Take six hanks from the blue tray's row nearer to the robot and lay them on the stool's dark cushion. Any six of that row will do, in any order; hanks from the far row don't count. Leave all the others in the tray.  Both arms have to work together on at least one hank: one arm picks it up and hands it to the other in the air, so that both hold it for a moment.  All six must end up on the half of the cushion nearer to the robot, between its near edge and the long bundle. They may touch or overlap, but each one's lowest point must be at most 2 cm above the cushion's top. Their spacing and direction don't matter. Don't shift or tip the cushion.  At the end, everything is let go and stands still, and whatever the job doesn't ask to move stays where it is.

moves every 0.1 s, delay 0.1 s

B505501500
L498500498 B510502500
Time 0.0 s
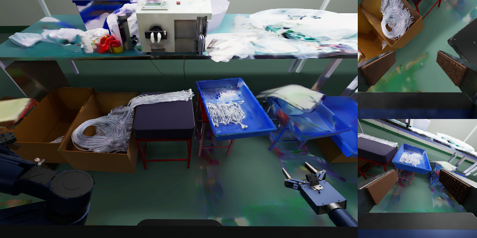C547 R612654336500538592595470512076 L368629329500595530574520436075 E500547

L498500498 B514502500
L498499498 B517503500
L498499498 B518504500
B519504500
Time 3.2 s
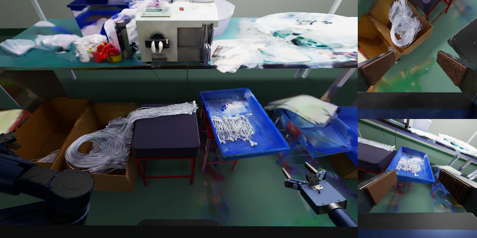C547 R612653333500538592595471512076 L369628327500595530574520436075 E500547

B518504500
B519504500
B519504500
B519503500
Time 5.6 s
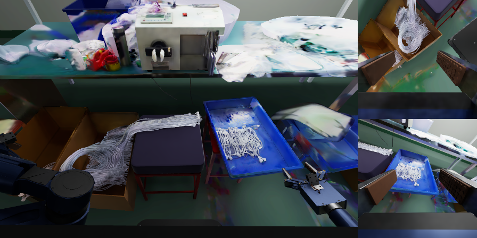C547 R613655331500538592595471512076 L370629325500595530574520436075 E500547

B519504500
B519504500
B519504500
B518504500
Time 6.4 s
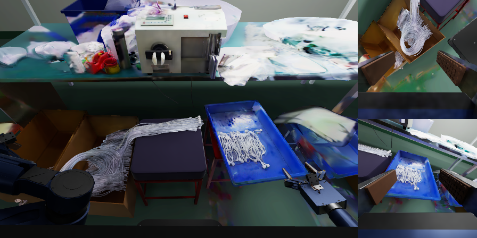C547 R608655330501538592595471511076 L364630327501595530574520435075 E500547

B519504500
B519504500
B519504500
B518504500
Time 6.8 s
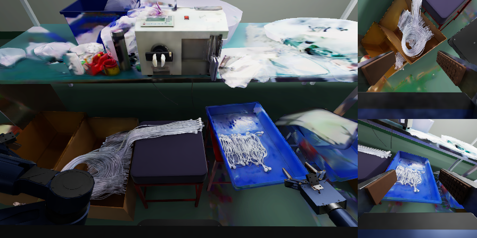C547 R612655334500538592595471512076 L369629328500595530574520436075 E500547

B518504500
B518504500
B519504500
B519504500
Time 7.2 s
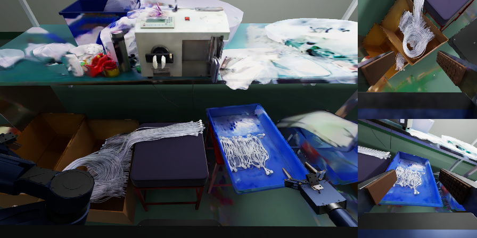C547 R609653334501538592595471511076 L366628330501595530574520435075 E500547

B519504500
B519504500
B518503500
B518503500
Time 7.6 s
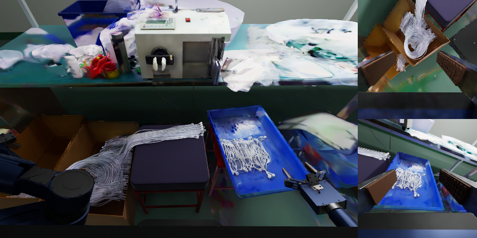C548 R614658331500538592595471512076 L370632326500595530574520436075 E500547

B518504500
B519504500
B519504500
B519504500
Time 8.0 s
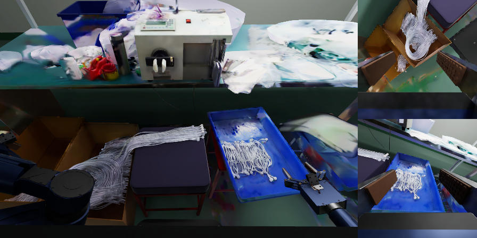C546 R608653338500538592595471513076 L365627331500595530575520436075 E500547

B519504500
B518504500
B518504500
B518504500
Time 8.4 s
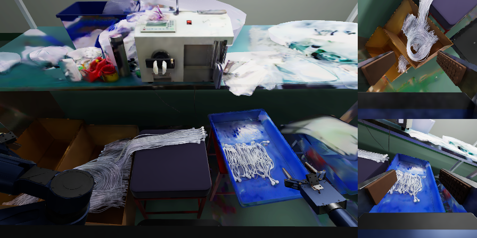C547 R611654337500538592595471513076 L367629329500595530575520436075 E500547

B518504500
B519504500
B519504500
B519504500
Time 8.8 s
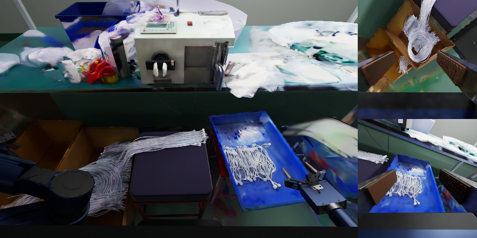C546 R611653336501538592595471512076 L368628331500595530574520436075 E500547

B514503500
B509502500
hold
hold
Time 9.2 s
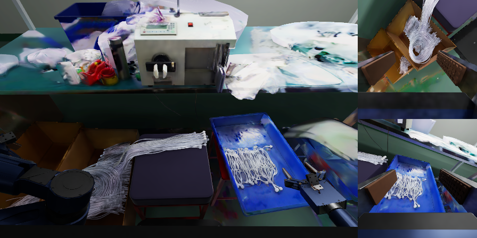C548 R613655328501538592595471511076 L370629324501595530574520435075 E500547

hold
hold
R501505500499500500500
R503517502496499498500
R506533503492498497500
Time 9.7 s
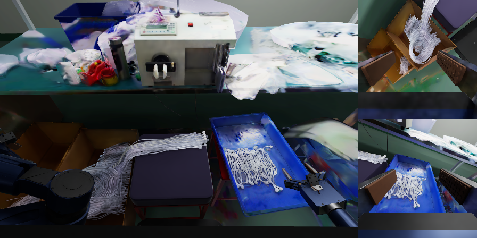C548 R614657328501540592595470512076 L370629324501595530574520435075 E500547

R510545505489498497500
R515553507487499496500
R518557508485500497500
R519557509484501499500
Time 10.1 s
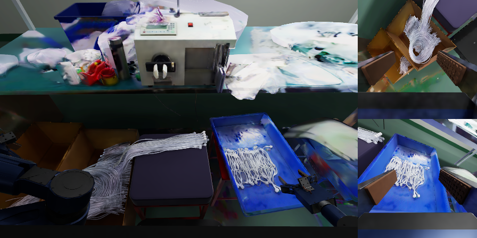C548 R619679329501557582593469520076 L370629324501595530574520435075 E500547

R519554512484503501500
R516547515485505504500
R511539517486506506500
R505530519488506508500
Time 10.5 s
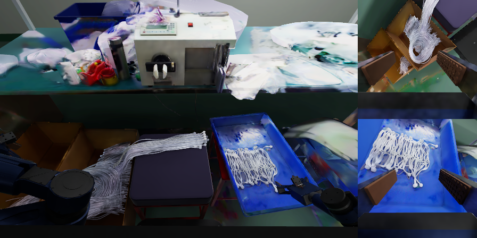C547 R633704340501578563595480523076 L376629327500595530575520436075 E500547

R499521523491506509500
R494514523493505509500
R492506523495505509500
R494502519497504507500
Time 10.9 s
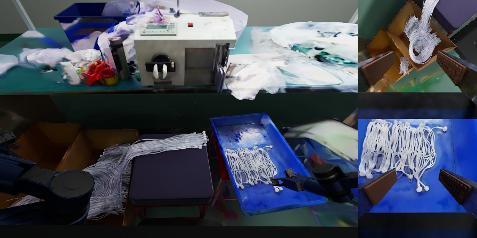C547 R631711349495585553599496516076 L376629327500595530575520436075 E500547

R497501512499502504500
R498500505
hold
hold
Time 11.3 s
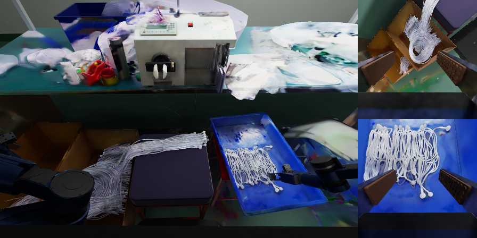C547 R630711352493585553599499514076 L376629327500595530575520436075 E500547

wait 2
R500506501496500500500
R499512502493501499500
R499507503496501499500
R498507502496500500500
R500510502495500499500
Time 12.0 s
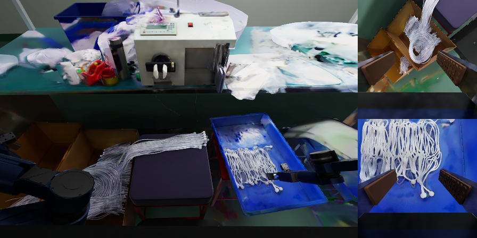C547 R630715352494589546599499514076 L376629327500595530575520436075 E500547

R499509502495501500500
R499509502495501500500
R500508501496501499500
R499507501496500500500
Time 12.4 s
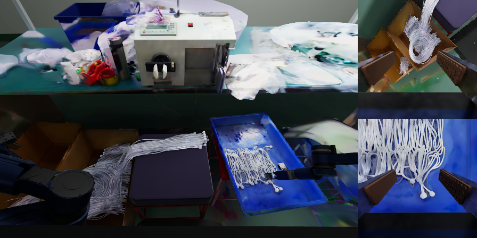C547 R630719353495592539599499514076 L376629327500595530575520436075 E500547

R499507501496500500500
R500506502497501500500
R499506501497501500500
R499505501497501499500
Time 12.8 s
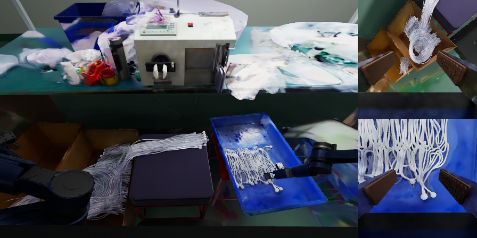C547 R630722353495594534599500513076 L376629327500595530575520436075 E500547

R499504501
R499504501498500500500
R500504500
R500503501498500500500
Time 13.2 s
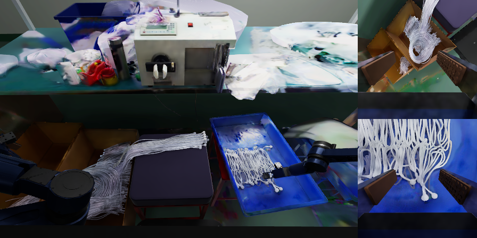C547 R630724354496595531599500513076 L376629327500595530575520436075 E500547

R500503500
R499503500499501500500
R499503500
R500503501498500500500
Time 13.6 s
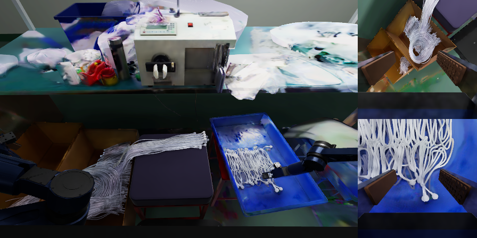C547 R630725354497596529599500513076 L376629327500595530575520436075 E500547

R500502500
R500502500
R500502500499500500500
R500502500
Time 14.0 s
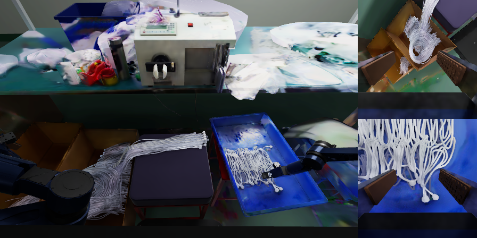C547 R630726354497596527599500513076 L376629327500595530575520436075 E500547

R499502501498500500500
R499503501
R499502501
R500502500499500499500
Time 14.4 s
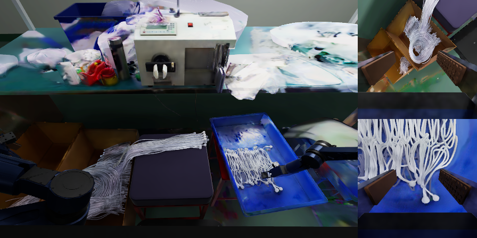C547 R630727354497597525599500513076 L376629327500595530575520436075 E500547

R500502500
hold
hold
hold
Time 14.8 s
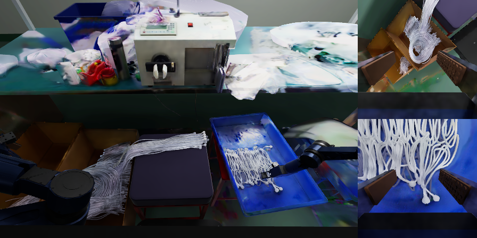C547 R629728354497597524599499513076 L376629327500595530575520436075 E500547

hold
R500501500499500501460
R501501500499499501460
R501501500500500500466
R500500500500500500486
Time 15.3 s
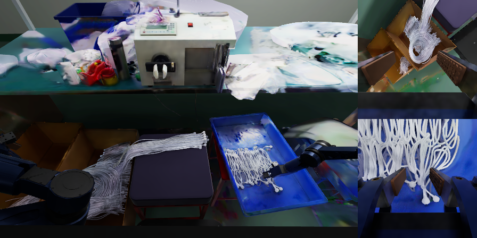C547 R630728355497597524599500513031 L376629327500595530575520436075 E500547

hold
hold
R500501500
R500502500
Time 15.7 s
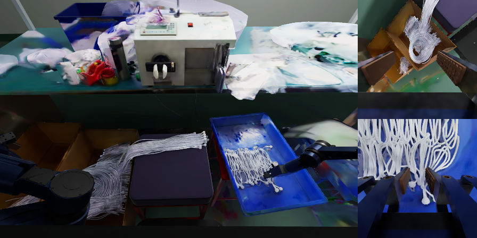C547 R629728355497597524599500514030 L376629327500595530575520436075 E500547

hold
R500502500
R500502500
R500502500
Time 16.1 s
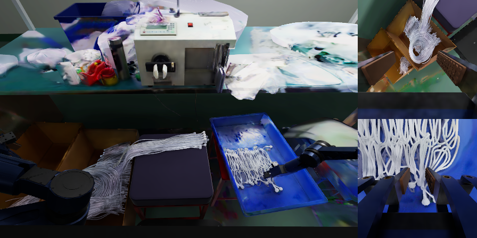C547 R629728355497597524599500514030 L376629327500595530575520436075 E500547

hold
R499502500
R500502500
R500500500
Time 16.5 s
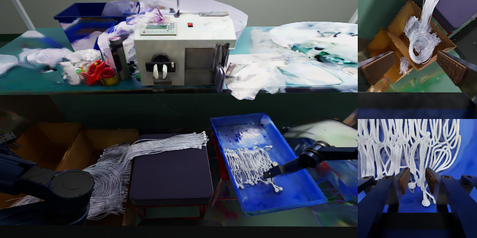C547 R629729355497597524599500514030 L376629327500595530575520436075 E500547

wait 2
R501499500
R501498500
R500499500
hold
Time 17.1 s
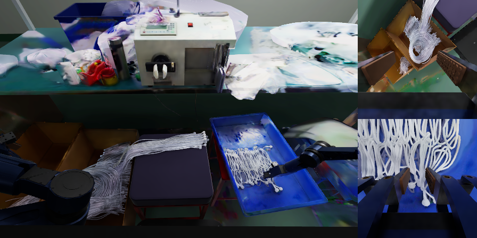C547 R629729355497597524599500514031 L376629327500595530575520436075 E500547

hold
R500499496
R501500493
R502501490
R502502487
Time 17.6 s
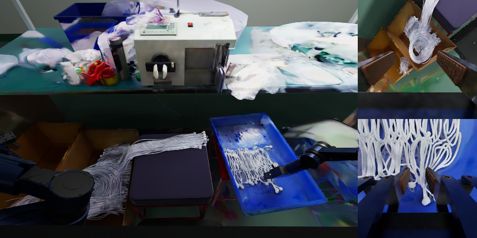C547 R630729353497597524599500513031 L376629327500595530575520436075 E500547

R502501492
R502500491
R502500487
R502501491
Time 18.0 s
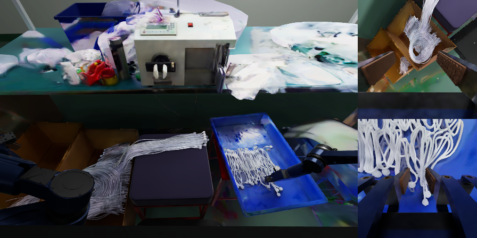C547 R630729349497597524599500513031 L376629327500595530575520436075 E500547

R502501491
R501500488
R501500491
R502500493
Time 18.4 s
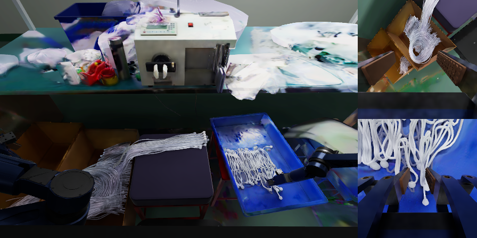C547 R631729345497597524599500513031 L376629327500595530575520436075 E500547

R502500493
R501495495
R501490498
R505489500
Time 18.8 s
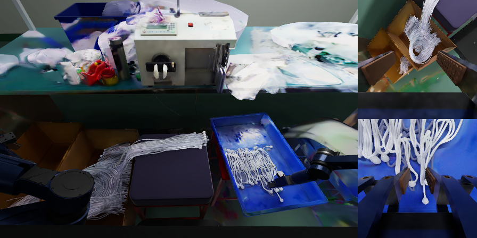C547 R631728342496597524599500513031 L376629327500595530575520436075 E500547

R510488500
R512488500
R513489500
R508494500
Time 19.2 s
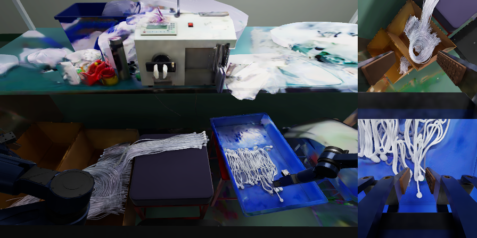C547 R635723341497597524599500514031 L376629327500595530575520436075 E500547

R502499500
R500501500
R500501500
hold
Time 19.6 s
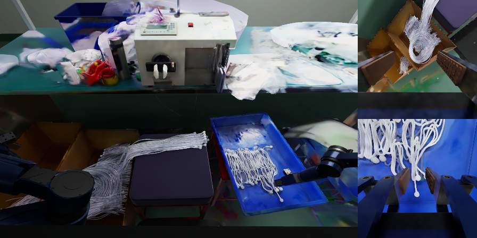C547 R636722342497597524599500514031 L376629327500595530575520436075 E500547

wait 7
R500506500
R500512500500501500500
R499514499
R499512500500501500500
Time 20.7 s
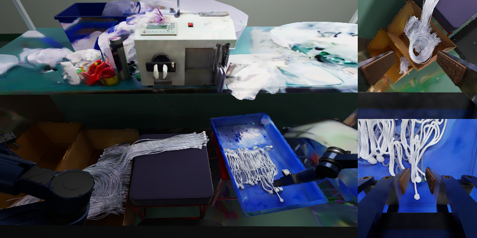C547 R636725342497597524599500513031 L376629327500595530575520436075 E500547

R499510500
R499509499
R500506499
R500504500
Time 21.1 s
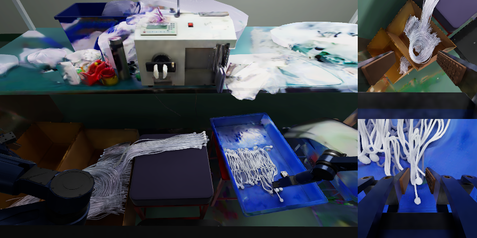C547 R636729342497597524599500512031 L376629327500595530575520436075 E500547

R500503500500500500469
R500501500500500500469
R500500499500500500481
R500500500500500500491
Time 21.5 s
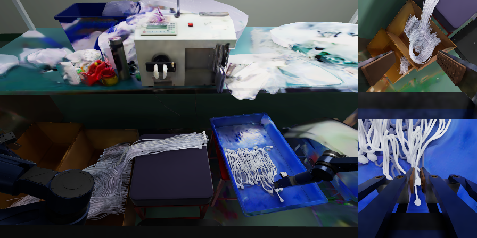C547 R636730342497597524599500512010 L376629327500595530575520436075 E500547

R500500500500500500491
R500500500500500500490
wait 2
R501492500
R502485500
R496474501500499502490
R490466501500498504490
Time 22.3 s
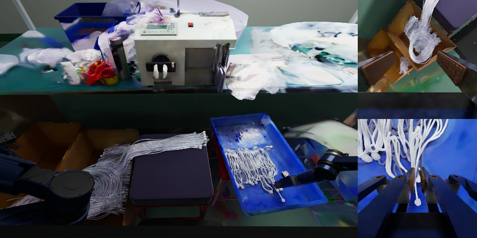C547 R636726341496597524599501512010 L376629327500595530575520436075 E500547

R486463502499498505490
R483462502499498505490
R480463503500498505490
R478463503499499505490
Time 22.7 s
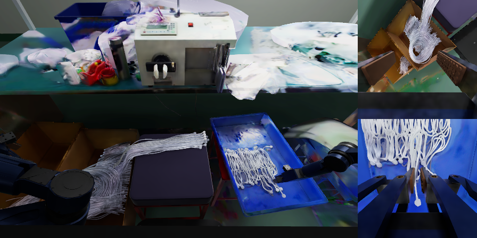C547 R629710342488597522598508516010 L376629327500595530575520436075 E500547

R476462502499499505490
R474462503500498506490
R473462503499497506490
R473463502499498505490
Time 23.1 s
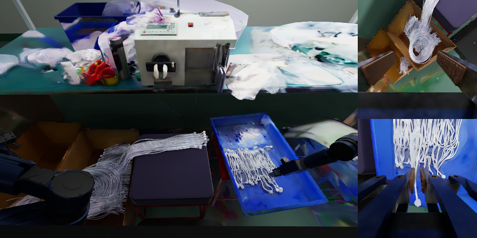C547 R616692342478596519596518519010 L376629327500595530575520436075 E500547

R484479503
R497495502
hold
hold
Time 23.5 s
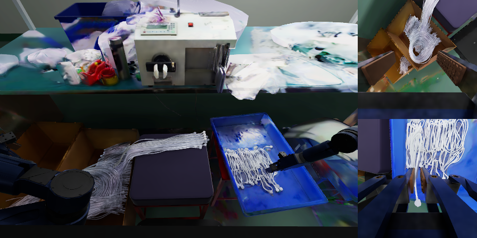C547 R611686343475595519596521520010 L376629327500595530575520436075 E500547

R498501501
R491506504
R481511508499499502490
R470516512499499503490
R461520514500500503490
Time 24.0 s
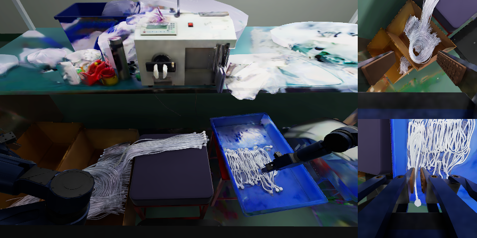C547 R606690345474595518595522520010 L376629327500595530575520436075 E500547

R451522514500498503490
R442524513499498503490
R434523512499498504490
R427522510499498504490
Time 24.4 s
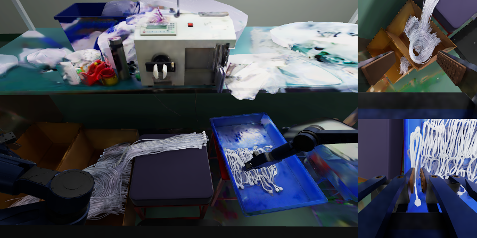C547 R585700351470594517594527520010 L376629327500595530575520436075 E500547

R422520506499498504490
R417518502499498504490
R418514496499498504490
R419510493500498504490
